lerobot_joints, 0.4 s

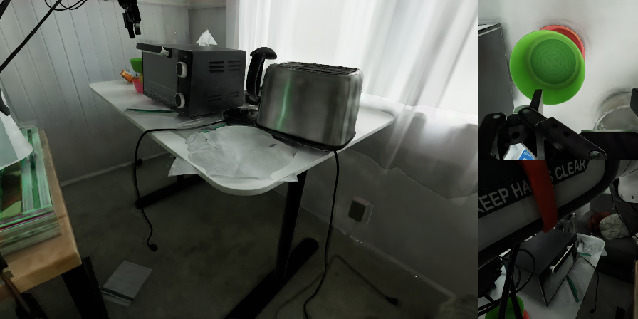R joints 38 44 19 -61 -21 95 58, 494 517 221, -1 -20 -98, 2 98 -20, 88. Camera 114 -646 258, 57 66 -48, 77 -64 3
{"j1.pos": 37.8, "j2.pos": 44.1, "j3.pos": 18.6, "j4.pos": -61.4, "j5.pos": -21.0, "j6.pos": 94.8, "j7.pos": 57.9, "grip.pos": 100}

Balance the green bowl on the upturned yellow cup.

{"done": true}
